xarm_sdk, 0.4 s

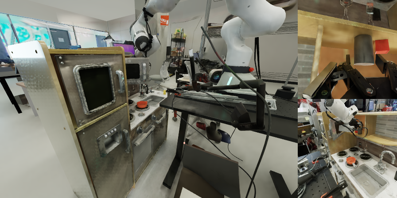R 696 242 302, 75 26 -60, -34 94 -3, 55. Camera 41 832 428, 53 -76 -38, -82 -57 0
arm.set_servo_cartesian([696.1, 241.7, 302.4, -176.8, 52.8, -157.3])
arm.set_gripper_position(535)

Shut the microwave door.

arm.set_servo_cartesian([632.5, 213.9, 326.3, -180.3, 48.9, -152.1])
arm.set_gripper_position(525)
